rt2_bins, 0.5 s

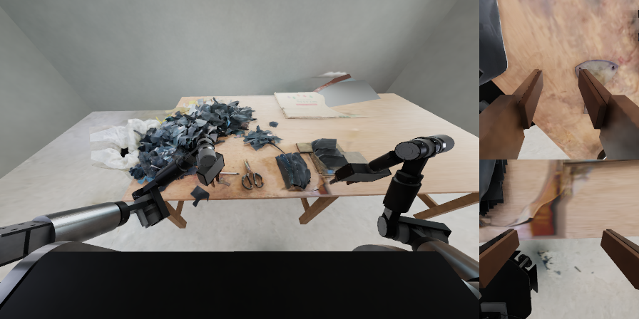R 479 -478 102, 24 1 -97, -2 -100 -2, 74. L 522 134 34, 0 -1 -100, 86 -50 0, 32. Base. Camera 135 1 656, 67 0 -75, 0 -100 0

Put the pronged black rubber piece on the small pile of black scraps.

0 128 128 128 128 128 128 0 100 207 125 128 128 113 145 128 128 128
